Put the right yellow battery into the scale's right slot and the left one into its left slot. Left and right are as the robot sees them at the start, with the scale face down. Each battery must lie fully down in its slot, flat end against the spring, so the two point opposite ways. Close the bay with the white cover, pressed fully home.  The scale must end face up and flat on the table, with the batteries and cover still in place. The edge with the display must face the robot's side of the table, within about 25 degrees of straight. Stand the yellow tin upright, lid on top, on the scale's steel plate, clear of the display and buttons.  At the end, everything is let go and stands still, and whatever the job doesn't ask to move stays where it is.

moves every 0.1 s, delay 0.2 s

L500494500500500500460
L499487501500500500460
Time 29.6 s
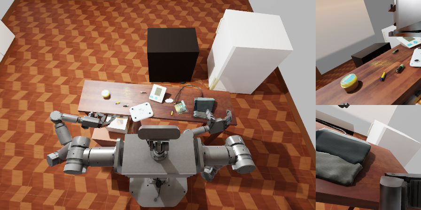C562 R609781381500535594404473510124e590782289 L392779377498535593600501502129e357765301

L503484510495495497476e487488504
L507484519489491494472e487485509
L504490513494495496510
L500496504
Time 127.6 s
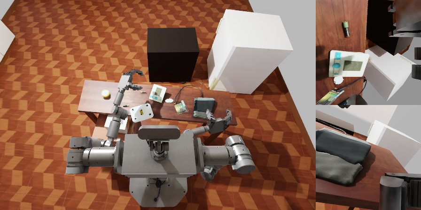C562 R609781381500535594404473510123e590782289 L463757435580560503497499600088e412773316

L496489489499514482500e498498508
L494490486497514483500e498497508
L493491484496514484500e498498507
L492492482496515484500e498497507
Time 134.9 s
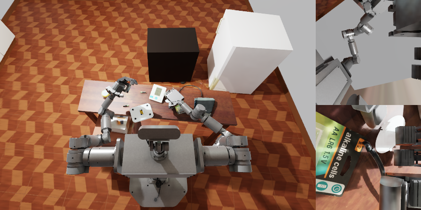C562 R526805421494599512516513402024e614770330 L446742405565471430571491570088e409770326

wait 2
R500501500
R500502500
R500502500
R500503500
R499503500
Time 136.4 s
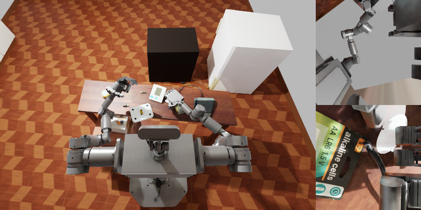C562 R526807421494599512516513402024e613771329 L446742405565471430571491570088e409770326

R500503500
R500503500
R499502499
R500500500
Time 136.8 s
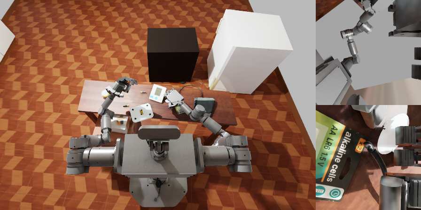C562 R525808421493599512516513402024e612771329 L446742405565471430571491570088e409770326

R500500500
hold
hold
R500502500500500500491
R500504500500500500491
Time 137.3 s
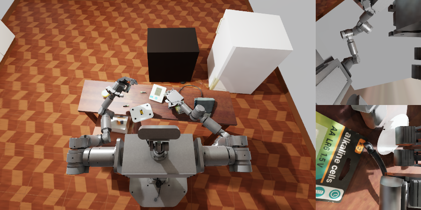C562 R525808421493599512516513402024e612772328 L446742405565471430571491570088e409770326

R500504500500500500496
R500503500500500500495
R499503499
R500503500
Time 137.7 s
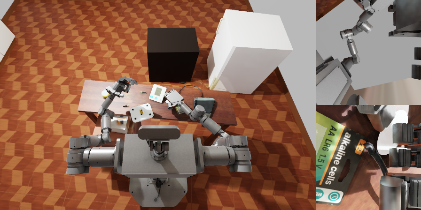C562 R525809421493599512516513402007e611772328 L446742405565471430571491570088e409770326

hold
R500500499
R500494499
R501488500
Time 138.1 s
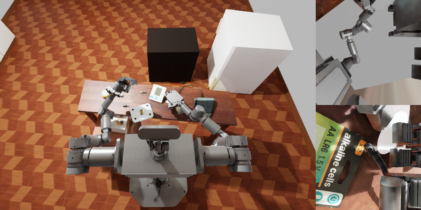C562 R525810421493599512516513402008e611772328 L446742405565471430571491570088e409770326

R500487491500492500500
R498485481500484500500
R500492488500490499500
R502498498
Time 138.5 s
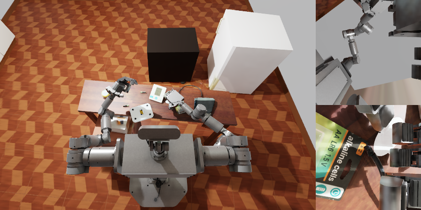C562 R525805417492599511528513405008e617768332 L446742405565471430571491570088e409770326

hold
hold
hold
hold
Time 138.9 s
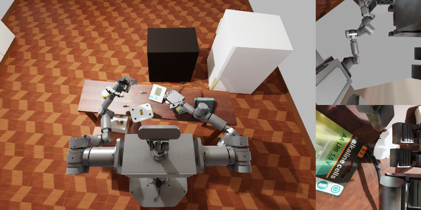C562 R525804416492599511530513405008e622765334 L446742405565471430571491570088e409770326

R500500501500501501517
R501500503500502501517
R501501502500502500506
R501501502
R501501502500502500500
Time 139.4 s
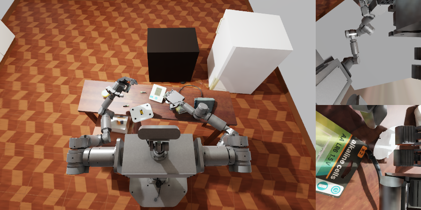C562 R525804417492599511528513405023e621766334 L445742405565471430571491570088e409770326

R501500503
R501500502500502500500
R501500502
R500500502500502500500
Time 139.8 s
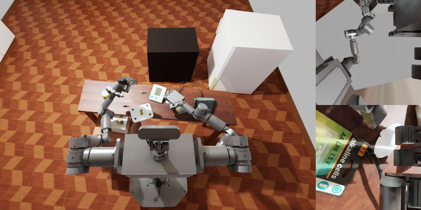C562 R526804418492599511526513404023e620767333 L445742405565471430571491570088e409770326

R501501503
R501501503500502500500
R501500502
R501500501500502501500
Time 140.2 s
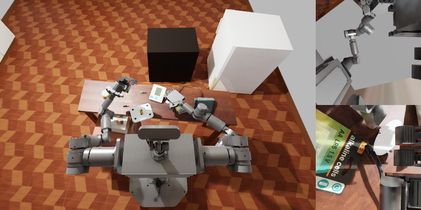C562 R526804419493599511524513404023e619767333 L445742405565471430571491570088e409770326

hold
hold
hold
hold
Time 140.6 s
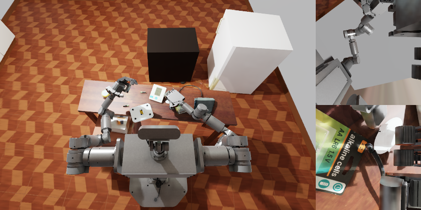C562 R526805419492599511522513403023e618768332 L445742405565471430571491570089e409770326

R500501500
R500502501
R500502501
R500503500
R500503500
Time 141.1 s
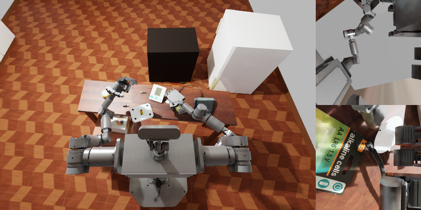C562 R526805419492599511521513403023e618768331 L445742405565471430571491570089e409770326

hold
R500501501
R500502501
R500502500
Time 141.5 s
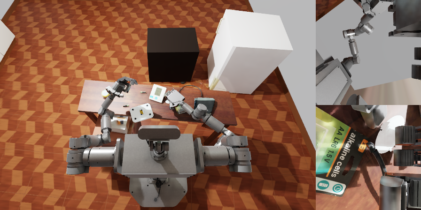C562 R526806419493599511521513403023e617769331 L445742405565471430571491570089e409770326

R500502500
R500502500
R500502500
R499502500
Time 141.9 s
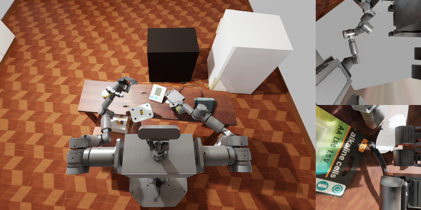C562 R526807420493599511521513403023e617769331 L445742405565471430571491570089e409770326

R500502500
R500502500
R500503500
R500503500
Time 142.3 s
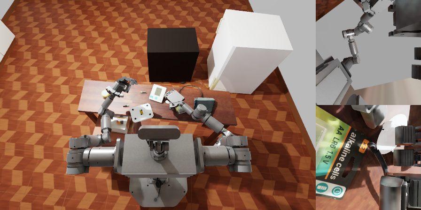C562 R526807420492599511521513403023e616770330 L445742405565471430571491570089e409770326

R500502500
R500501500
R500500500
hold
